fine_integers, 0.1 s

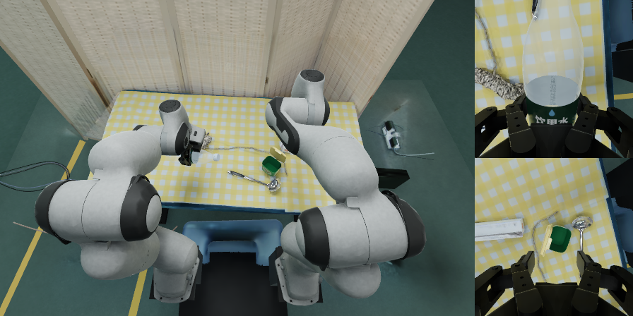R 437 -197 296, 0 0 -100, -92 38 0, 55. L 401 212 183, -1 -7 -100, -98 18 0, 57. Camera -139 26 1145, 49 -1 -87, 1 -100 3
43663,-19685,29620,-17468,26102,-29,5492,40067,21203,18275,19797,-23734,733,5717

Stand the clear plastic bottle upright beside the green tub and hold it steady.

43667,-19662,29630,-17474,26101,-34,5505,40230,20926,18131,19690,-23702,781,1729
